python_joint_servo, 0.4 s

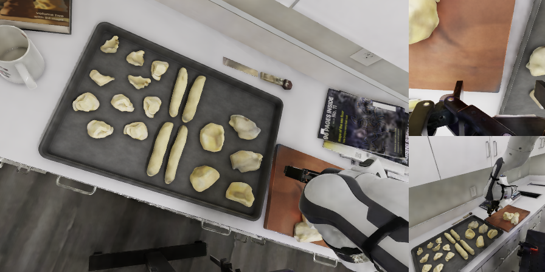R joints -31 16 1 -140 21 171 -37, 467 -286 105, 26 -7 -96, 27 96 0, 87. Camera 449 200 724, 19 -32 -93, -7 -95 32
arm.servo_j([-0.547, 0.278, 0.023, -2.446, 0.375, 2.983, -0.641])
arm.gripper.move(0.087)

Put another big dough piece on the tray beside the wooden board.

arm.servo_j([-0.727, 0.226, 0.074, -2.468, 0.431, 2.894, -0.955])
